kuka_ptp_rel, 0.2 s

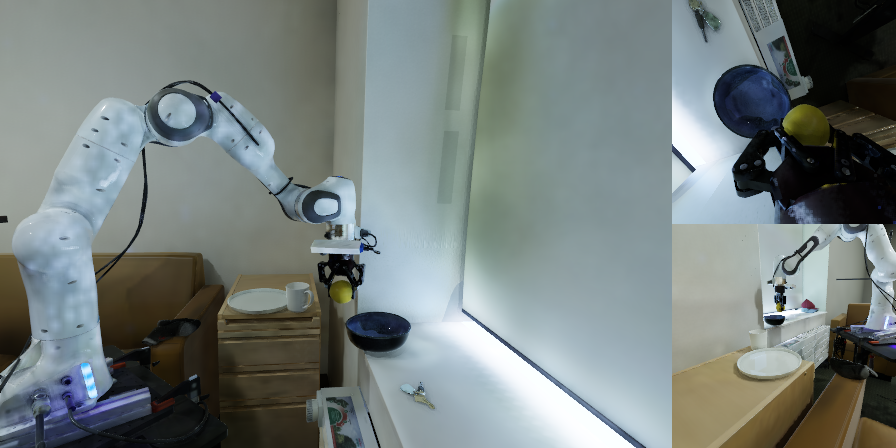R joints -23 27 -1 -105 -2 133 -44, 591 -261 172, 0 -2 -100, -35 94 -2, 66. Camera -207 -847 516, 79 60 -13, 61 -79 0

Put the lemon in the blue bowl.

PTP_REL {A1 -2.40, A2 0.30, A3 1.09, A4 0.47, A5 -0.38, A6 -0.23, A7 -0.53}
GRIP(26.3)
